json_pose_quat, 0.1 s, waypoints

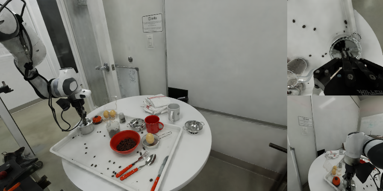R 560 280 93, 0 0 -100, 25 97 0, 3. Camera 137 -514 610, 73 52 -44, 53 -84 -11
{"arm": {"position": [0.560, 0.280, 0.093], "rotation": [0.003, -0.125, -0.992, -0.001], "gripper": 0.003}}

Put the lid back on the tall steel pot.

{"arm": {"rotation": [0.001, -0.123, -0.992, -0.002], "gripper": 0.024}}
